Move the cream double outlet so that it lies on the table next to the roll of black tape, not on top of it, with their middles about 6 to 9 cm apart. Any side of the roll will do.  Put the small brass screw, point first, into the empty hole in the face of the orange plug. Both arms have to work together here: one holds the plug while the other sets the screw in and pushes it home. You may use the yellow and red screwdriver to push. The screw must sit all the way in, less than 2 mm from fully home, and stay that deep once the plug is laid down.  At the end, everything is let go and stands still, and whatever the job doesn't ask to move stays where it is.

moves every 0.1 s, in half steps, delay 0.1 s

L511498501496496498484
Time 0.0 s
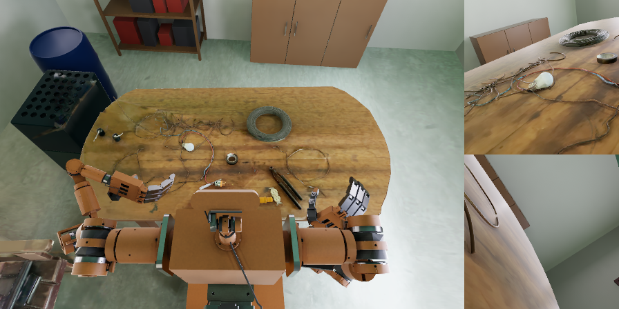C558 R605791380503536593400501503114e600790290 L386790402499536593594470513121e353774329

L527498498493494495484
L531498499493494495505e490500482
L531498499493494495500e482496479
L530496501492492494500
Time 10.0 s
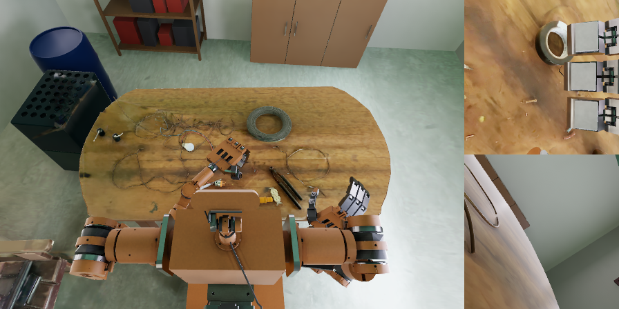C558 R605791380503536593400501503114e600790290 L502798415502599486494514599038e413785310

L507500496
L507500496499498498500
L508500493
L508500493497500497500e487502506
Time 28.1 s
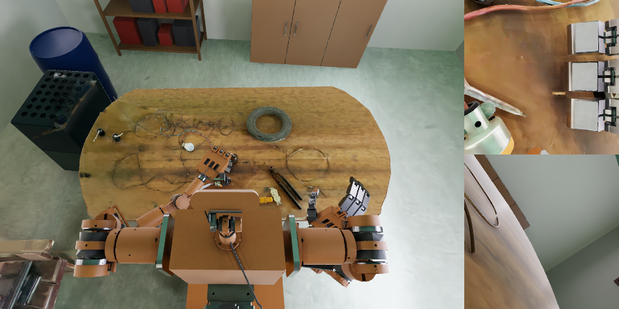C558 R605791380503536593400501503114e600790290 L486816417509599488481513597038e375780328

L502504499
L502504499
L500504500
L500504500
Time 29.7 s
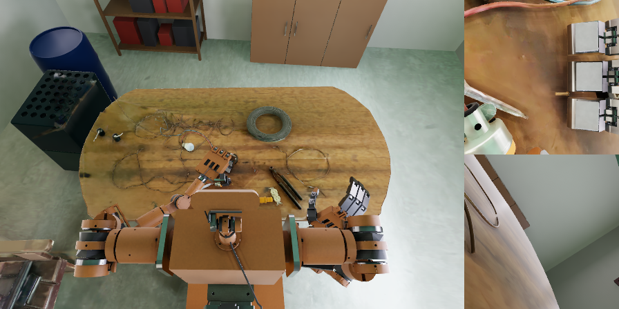C558 R605791380503536593400501503114e600790290 L486818417509599489481513597038e375780329

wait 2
L500498500
L500496500
L500494500
L500494500
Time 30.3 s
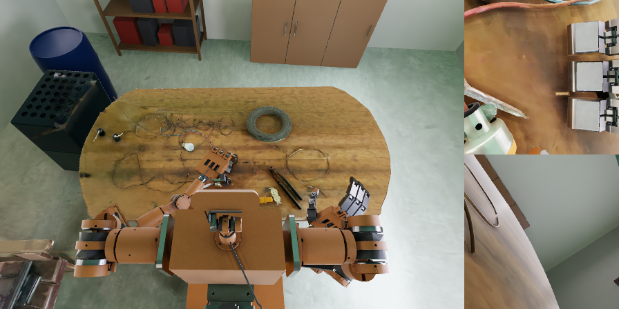C558 R605791380503536593400501503114e600790290 L486818417508599489481512597038e375780329

L500494500
L500494500
L500492500
L499490498
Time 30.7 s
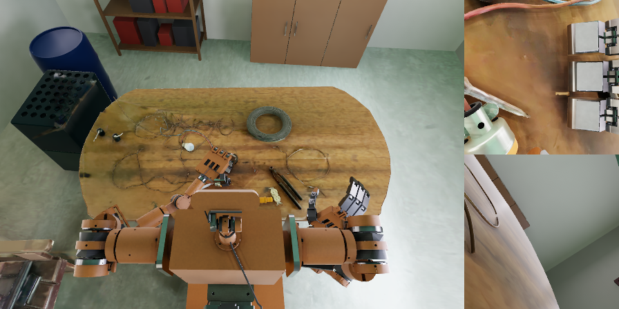C558 R605791380503536593400501503114e600790290 L486817416507599489481513597038e375781328

L499486498
L500484500
L502482499
L502480499
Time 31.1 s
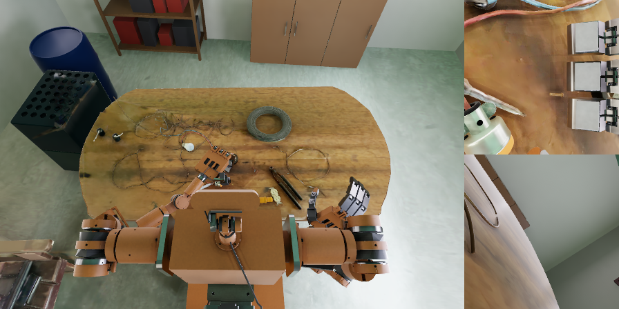C558 R605791380503536593400501503114e600790290 L486814416507599489481512597038e376781326

L502488499
hold
hold
hold
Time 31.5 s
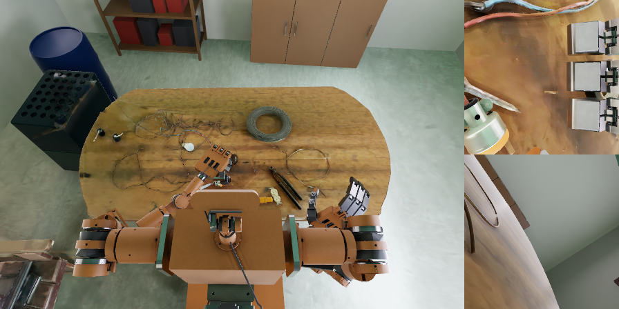C558 R605791380503536593400501503114e600790290 L486812416508599489481513597038e376782325

L499500498500502500509
L497502497499504498509
L494502500
L494502500501504502500
L496502498
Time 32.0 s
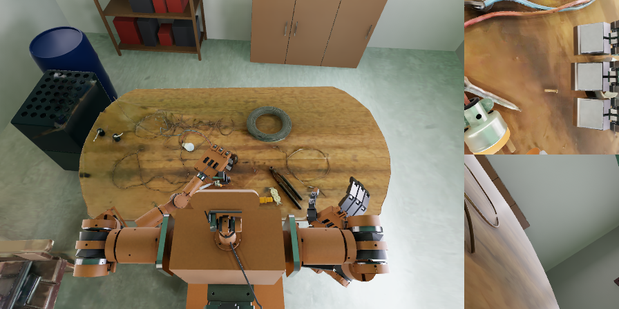C558 R605791380503536593400501503114e600790290 L486812416509599488484514598045e374781327

L497502500
L500504500
hold
L499502498500502500491
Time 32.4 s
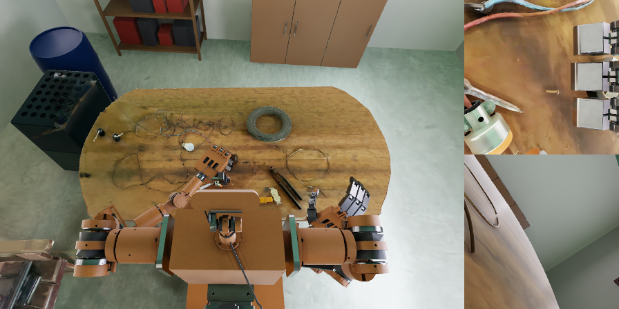C558 R605791380503536593400501503114e600790290 L485813416508599488484513598045e373780328

L499500498500502500491
L500502500
L500504500
L500506500
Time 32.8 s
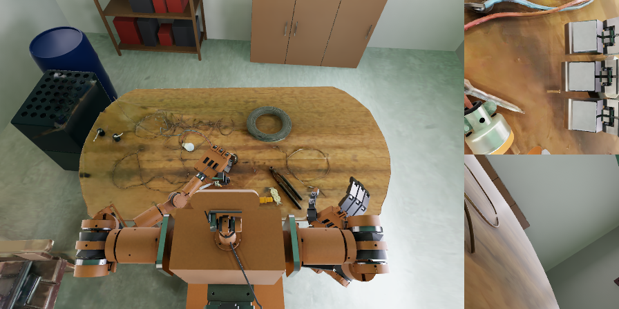C558 R605791380503536593400501503114e600790290 L485813415508599488485513598034e373780328

hold
hold
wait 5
L500500503
L500500506
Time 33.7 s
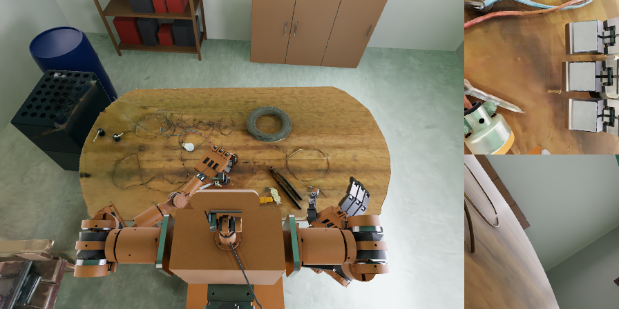C558 R605791380503536593400501503114e600790290 L485813416508599488485513598035e372779329

L501502507
L501502504
L501502502
L500504500
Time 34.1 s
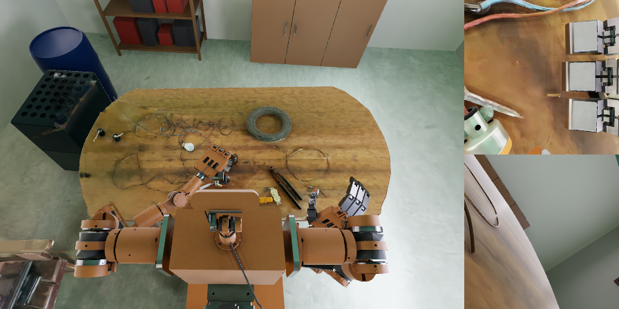C558 R605791380503536593400501503114e600790290 L485814417508599488485513598035e372779330

L500504500
L498504501
L498504501
L501504502
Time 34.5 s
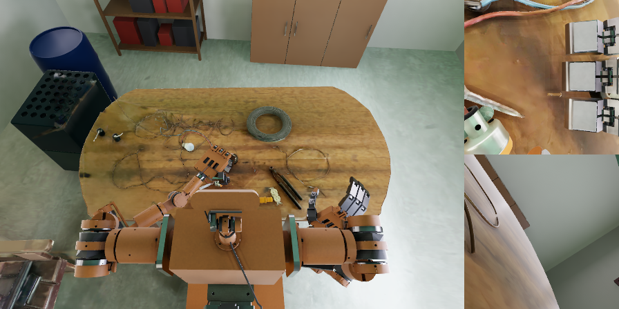C558 R605791380503536593400501503114e600790290 L485815417508599488485513598035e372779331

L501504502
L500506500
L500504500
L500504500
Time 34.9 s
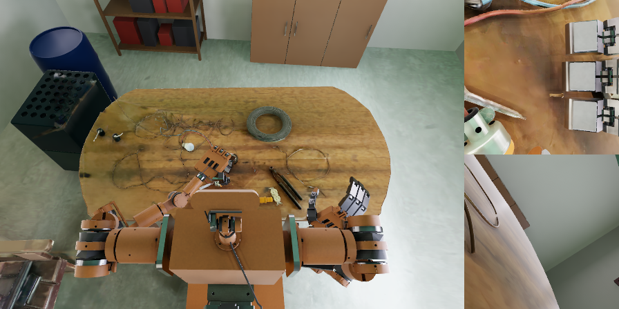C558 R605791380503536593400501503114e600790290 L485816417508599488485513598035e372778331

L500504500
hold
hold
hold
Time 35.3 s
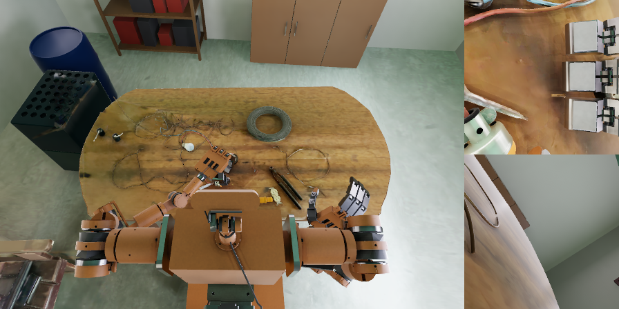C558 R605791380503536593400501503114e600790290 L485816417508599488485513598035e372778331

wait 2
L500502500
L502502499
L503502500
L504502499
hold
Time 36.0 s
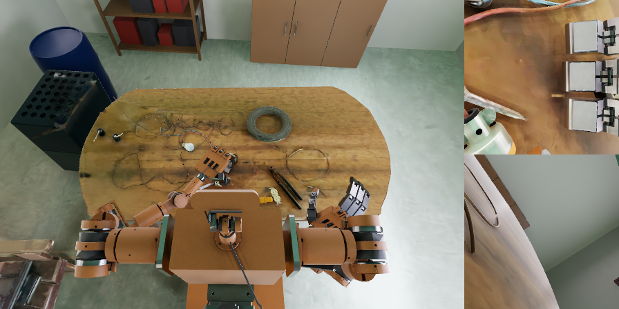C558 R605791380503536593400501503114e600790290 L486817417508599488485513598035e372778331

hold
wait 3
L502498499
hold
L502500499
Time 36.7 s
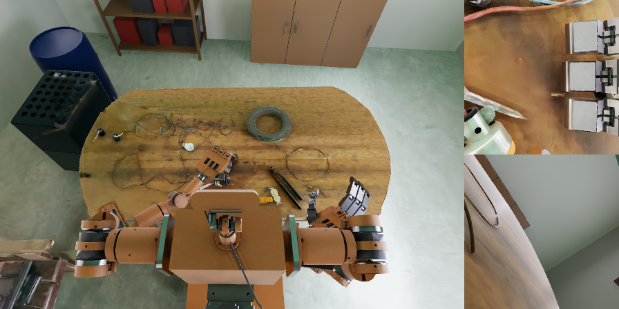C558 R605791380503536593400501503114e600790290 L486817417508599488485513598035e373778331

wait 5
L502500499
hold
L503502500
L502502499
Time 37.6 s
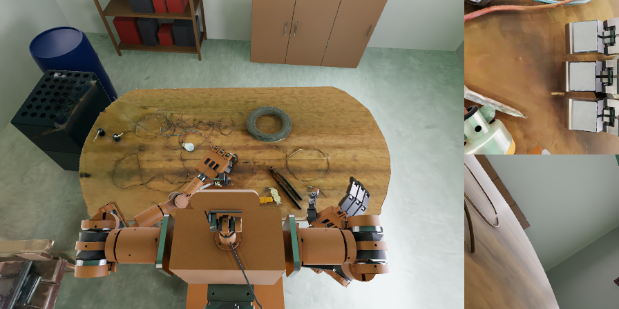C558 R605791380503536593400501503114e600790290 L486817416508599488485513598035e373779331

L502502499
L502504499
L502504499
L502504499
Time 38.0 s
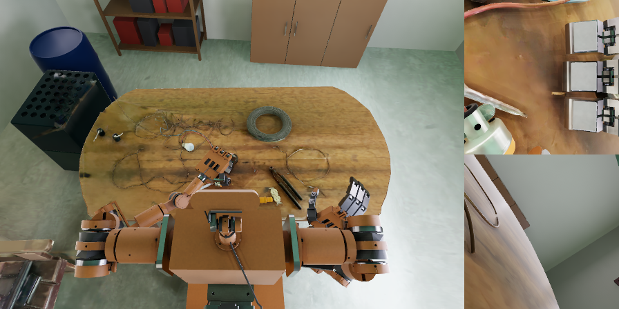C558 R605791380503536593400501503114e600790290 L486817416508599489484513598034e373779331

L500504500
hold
L500504500
L502506499
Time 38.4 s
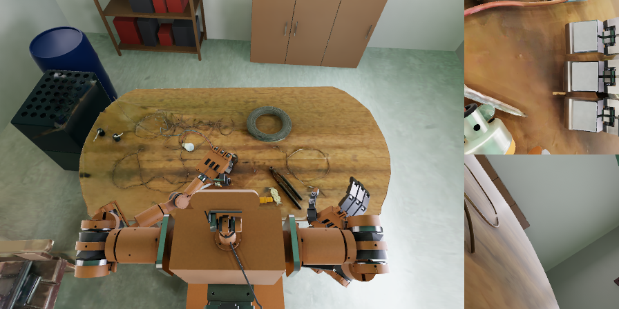C558 R605791380503536593400501503114e600790290 L486818417508599489484513598034e373778332

hold
hold
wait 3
L500498500
L500496500
